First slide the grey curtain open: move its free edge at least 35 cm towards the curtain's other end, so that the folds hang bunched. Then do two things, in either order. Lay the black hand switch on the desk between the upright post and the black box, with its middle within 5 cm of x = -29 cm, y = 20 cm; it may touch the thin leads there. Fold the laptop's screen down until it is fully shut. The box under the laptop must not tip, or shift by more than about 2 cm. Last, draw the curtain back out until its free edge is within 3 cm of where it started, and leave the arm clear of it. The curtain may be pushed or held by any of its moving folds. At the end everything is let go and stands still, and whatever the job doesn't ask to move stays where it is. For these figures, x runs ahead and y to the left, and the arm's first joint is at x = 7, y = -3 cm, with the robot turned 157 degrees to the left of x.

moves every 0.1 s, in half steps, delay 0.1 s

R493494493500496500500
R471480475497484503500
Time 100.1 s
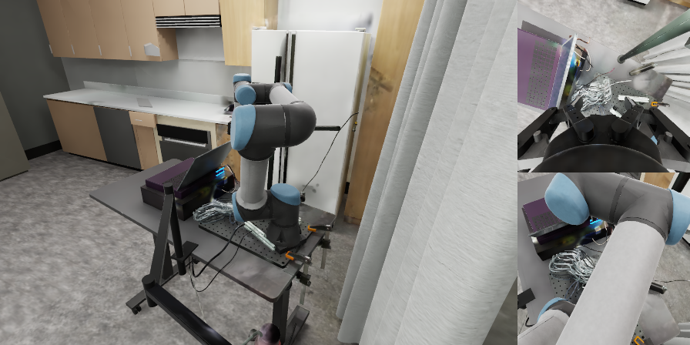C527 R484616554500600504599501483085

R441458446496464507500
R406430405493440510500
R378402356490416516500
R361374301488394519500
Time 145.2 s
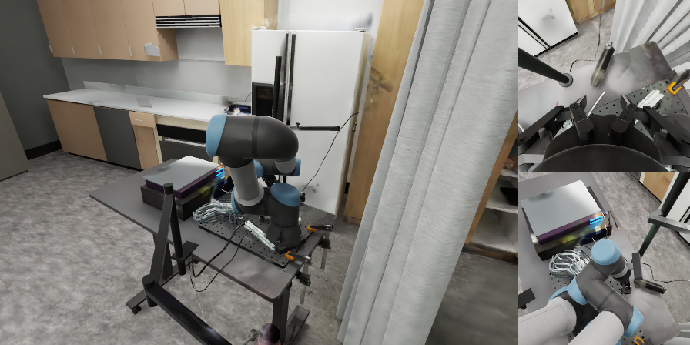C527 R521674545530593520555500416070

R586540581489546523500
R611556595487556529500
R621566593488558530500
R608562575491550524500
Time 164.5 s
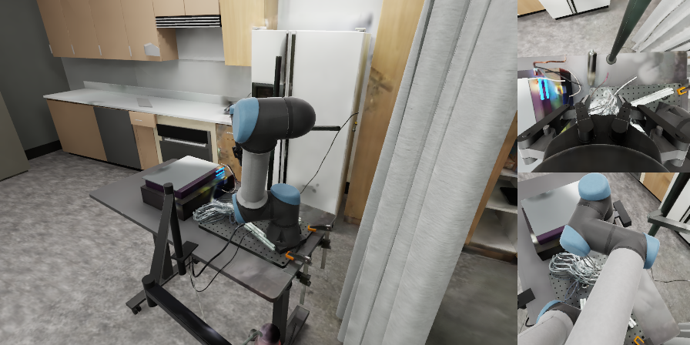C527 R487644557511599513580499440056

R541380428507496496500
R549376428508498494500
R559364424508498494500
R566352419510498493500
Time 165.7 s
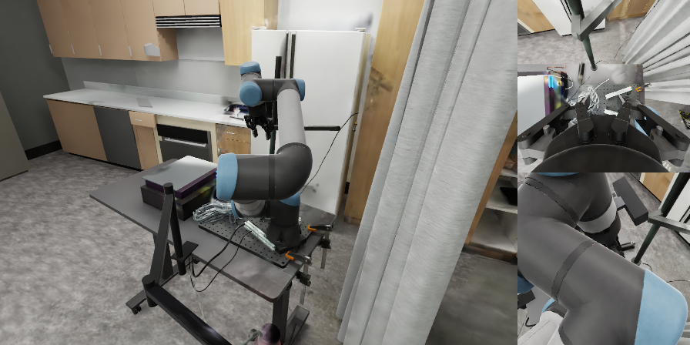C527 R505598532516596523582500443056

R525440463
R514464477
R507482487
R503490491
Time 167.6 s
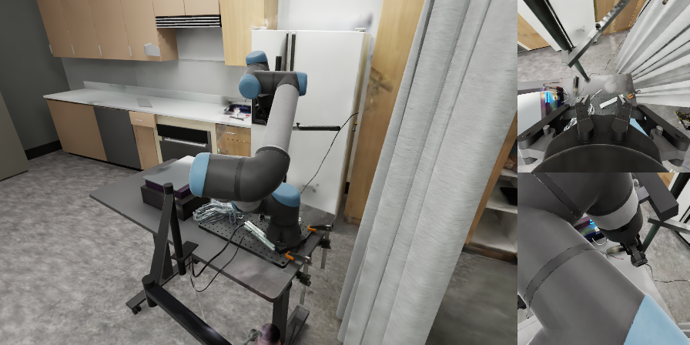C527 R519589536527592527575497434056

R725508595519564463500
R749508574519570460500
R698508547513556469500
R711510524512560467500
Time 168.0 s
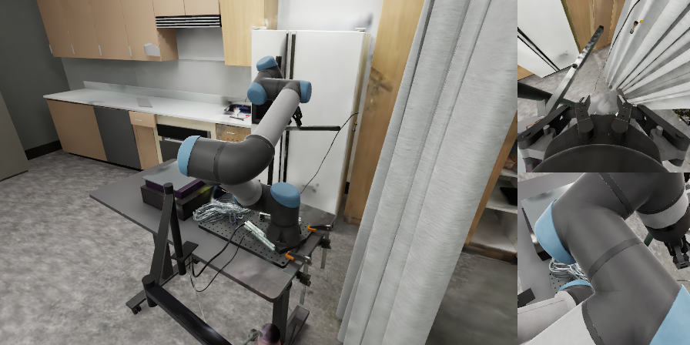C527 R544589548547585525556494417056

R722510496510564463500
R745510468509572459500
R759512434510580454500
R701510437506564464500
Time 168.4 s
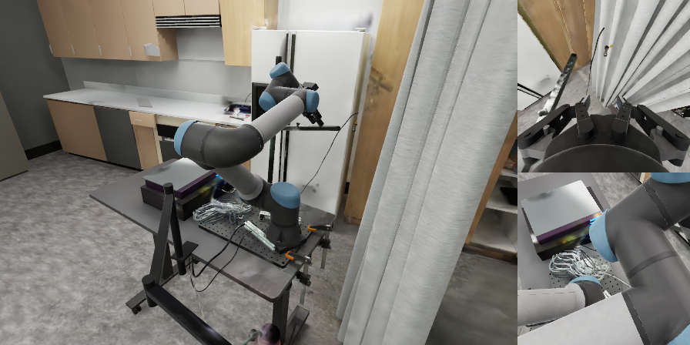C527 R571589549565575515531492405056

R693512407505568463500
R681512382502570463500
R677512354502576460500
R667514330500580459500
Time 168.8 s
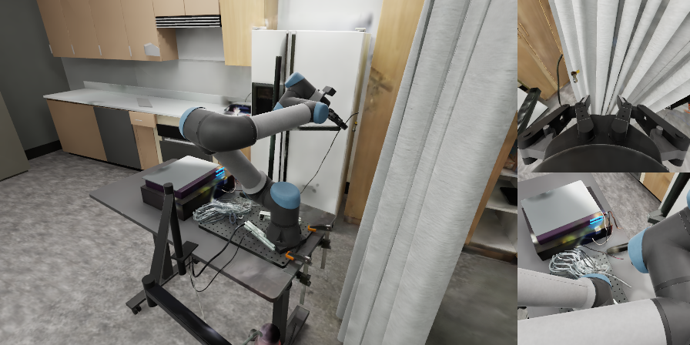C527 R596590539578563496501492400056

R645514315499578460500
R617514310498576462500
R589514314496570466500
R564514329498564470500
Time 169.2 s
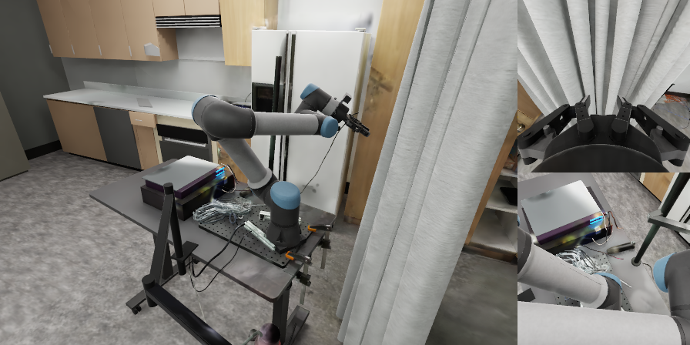C527 R614591518582549470468495405056

R541514349497554475500
R525512378497544480500
R515512409497532486500
R508510442497520492500
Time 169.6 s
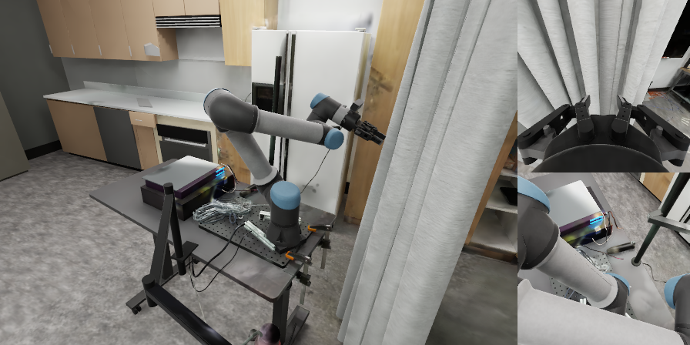C527 R620592500578539451447499415056

R505508466498512496500
R502506483499506499500
R500506492
R501506496
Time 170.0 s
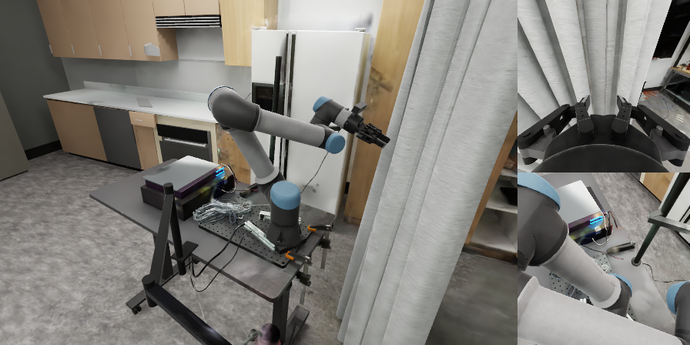C527 R621592494575537446441500419056

R500506497
R501506499
R500504500
hold
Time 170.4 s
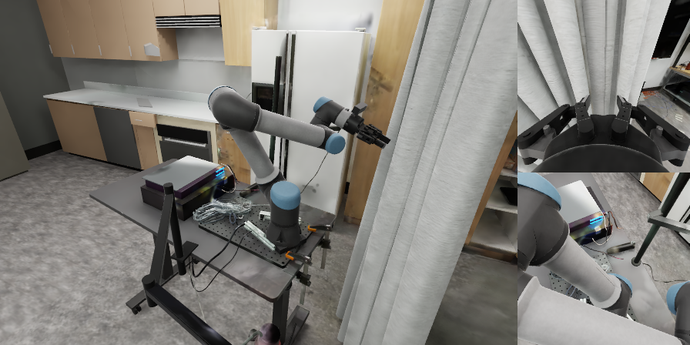C527 R621593494575537445441500419056

hold
hold
hold
R507500496500500500460
R512500490500500500460
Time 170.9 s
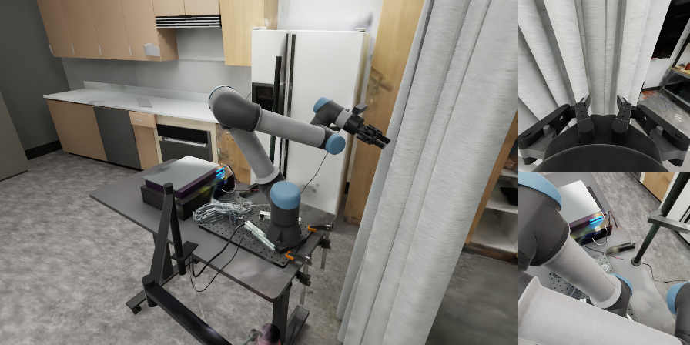C527 R621593494575537445441500419056

R518500484501500499460
R521498481501500499460
R522498480501500499461
R523498478500500500476
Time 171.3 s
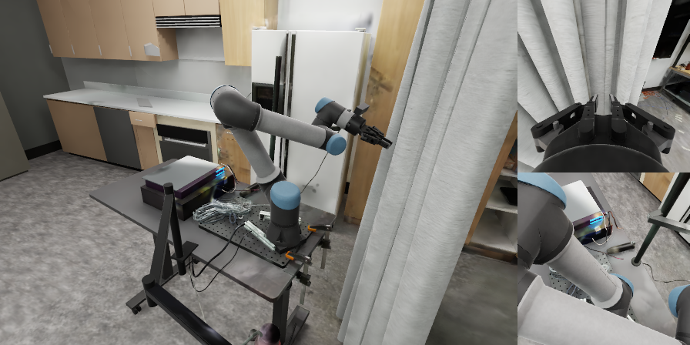C527 R623593492575537445441500419020

R525498480500500500485
R525498480500500500487
R526496478
R526496478
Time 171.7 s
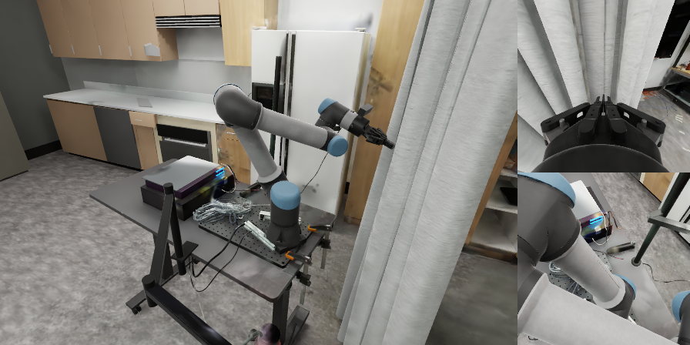C527 R626593490575537445441500419001

R526496478
R526494478
R523494475
R522494474
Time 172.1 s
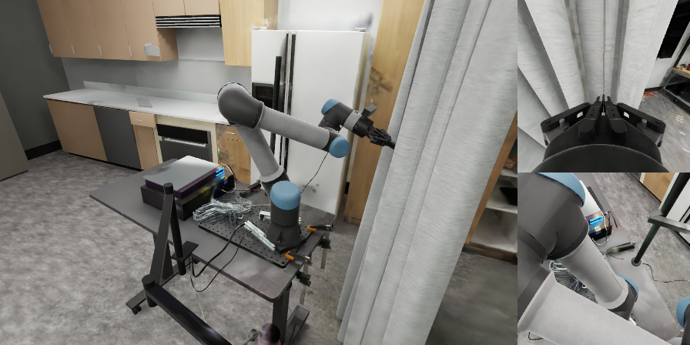C527 R629594487575537445441500419001

R521494473
R516494474
R513494474
R509494476
